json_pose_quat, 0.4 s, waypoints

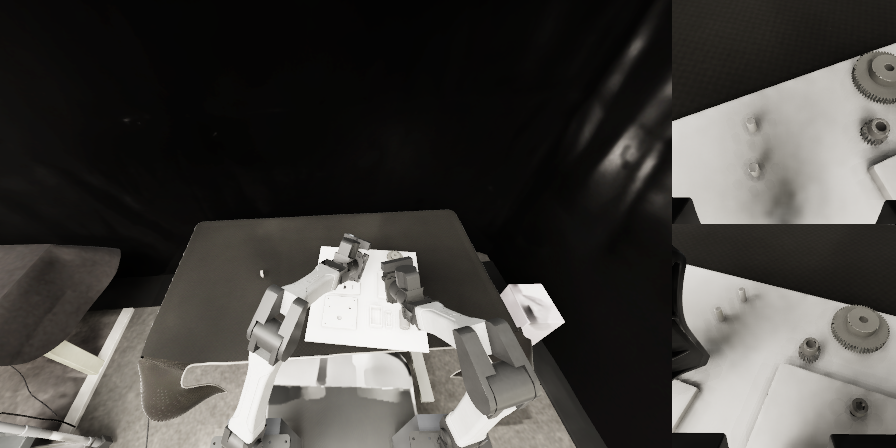R 418 -155 40, 79 18 -58, 22 -98 1, 13. L 498 -43 31, 63 -37 -68, -51 -86 0, 35. Camera -58 20 865, 70 0 -72, -2 -100 -2
{"right": {"position": [0.418, -0.155, 0.040], "rotation": [0.048, -0.885, -0.100, -0.453], "gripper": 0.013}, "left": {"position": [0.498, -0.043, 0.031], "rotation": [0.106, 0.885, -0.240, 0.386], "gripper": 0.035}}

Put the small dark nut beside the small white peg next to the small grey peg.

{"right": {"position": [0.417, -0.155, 0.039], "rotation": [0.053, -0.883, -0.103, -0.456], "gripper": 0.000}, "left": {"position": [0.500, -0.044, 0.025], "rotation": [0.106, 0.883, -0.236, 0.391], "gripper": 0.036}}
